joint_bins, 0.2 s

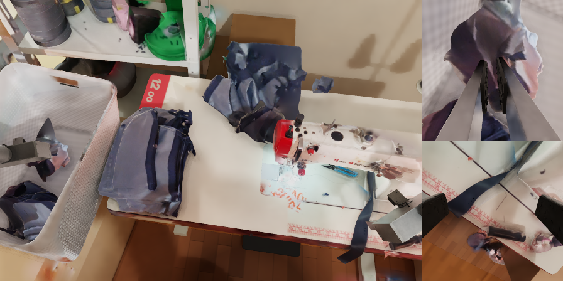R joints 135 -61 -91 -115 42 137 -18, 414 -425 112, 31 2 -95, 59 -78 18, 94. L joints -114 -21 159 -121 -20 61 -90, 482 579 9, 42 10 -90, 34 -94 5, 8. Camera 66 -30 930, 52 8 -85, 15 -99 0

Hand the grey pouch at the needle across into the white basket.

128 128 128 128 128 128 128 255 133 130 130 127 136 124 126 0
